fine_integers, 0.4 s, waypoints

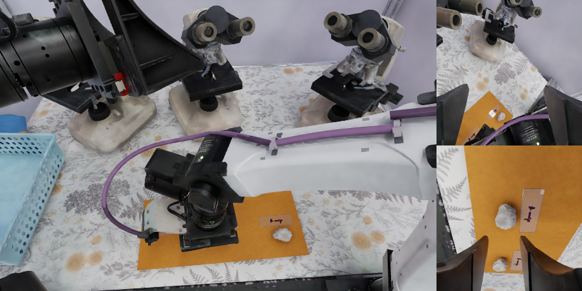R 129 -11 59, -2 12 -99, 99 12 0, 39. L 217 42 398, 59 -80 -10, -67 -56 49, 87. Camera -47 -2 571, 61 -2 -79, -5 -100 -1
12897,-1149,5880,-20189,-22809,-1185,3878,21675,4157,39770,17977,-3855,12459,8719

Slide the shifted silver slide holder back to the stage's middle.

12931,-1001,6552,-20155,-22760,-1402,3908,21680,4159,39797,17970,-3856,12469,8740
